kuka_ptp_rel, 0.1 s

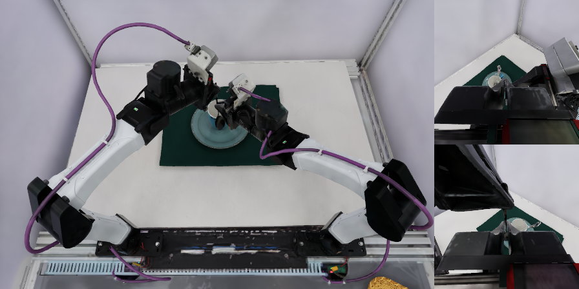R joints 43 83 54 24 0 -1, 337 24 278, 71 70 -8, 71 -71 0, 7. L joints -36 79 77 -14 8 3, 346 30 341, 68 -68 -28, -70 -71 1, 3. Camera -168 6 957, 48 3 -87, 0 -100 -3

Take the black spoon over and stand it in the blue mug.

R: GRIP(31.5)
L: PTP_REL {A1 -0.05, A2 0.02, A3 0.01, A4 0.01, A5 -0.05, A6 -0.01}
L: GRIP(0.0)
